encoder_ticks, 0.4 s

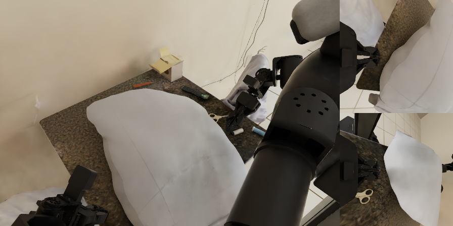R joints 0 -44 29 -144 0 51 57, 252 -10 46, 1 74 -68, 100 -3 -1, 0. L joints -94 107 -115 -84 31 -12 -69, 279 549 56, 18 -48 -86, -93 -37 1, 0. Camera -51 574 746, 54 -46 -70, -65 -76 0
2054,1552,2382,406,2046,2628,2694,0,974,3264,739,1091,2399,1913,1268,0

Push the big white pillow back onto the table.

2054,1552,2382,406,2046,2628,2693,0,539,3374,488,1054,2255,1994,1155,0
